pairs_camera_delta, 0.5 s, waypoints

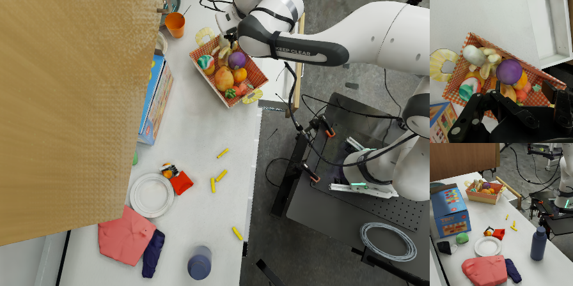R 96 -323 915, 3 19 98, 90 42 -11, 74. Camera 995, 0 -20 -98

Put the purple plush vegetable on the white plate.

position x=-9 y=+12 z=+75 rotation rx=-0.3 ry=-1.4 rz=-0.2 grip=-1
